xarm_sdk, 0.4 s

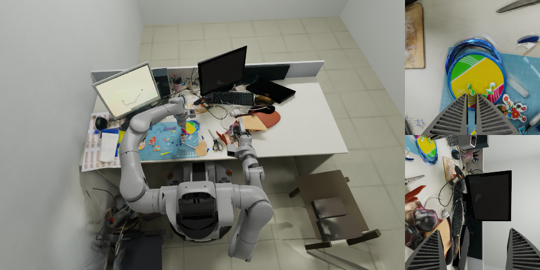R 439 -240 286, 94 2 -33, 33 2 94, 119. L 624 92 26, 16 -3 -99, -97 -17 -15, 14. Camera -189 -26 1308, 50 -1 -87, -4 -100 -2
right.set_servo_cartesian([439.0, -240.3, 285.7, 109.1, 0.5, 91.5])
right.set_gripper_position(844)
left.set_servo_cartesian([624.1, 92.3, 26.0, -171.5, -3.4, -80.5])
left.set_gripper_position(100)

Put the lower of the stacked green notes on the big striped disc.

right.set_gripper_position(843)
left.set_servo_cartesian([621.7, 95.6, 31.7, -171.6, -3.3, -82.8])
left.set_gripper_position(0)
